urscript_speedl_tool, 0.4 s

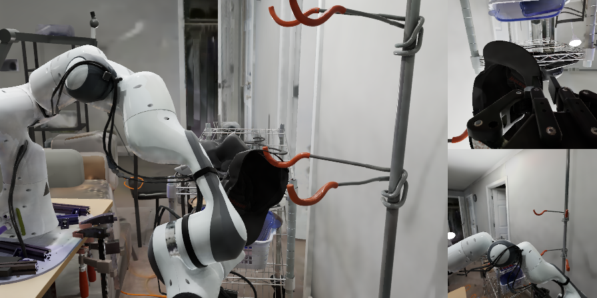R -12 456 999, 14 4 99, -99 -8 14, 17. Camera 417, 0 23 97, 100 0 0

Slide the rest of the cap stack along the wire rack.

speedl(in_tool([0.002, 0.014, -0.064, 0.01, 0.01, -0.01]), a=5)
rq_move(36)
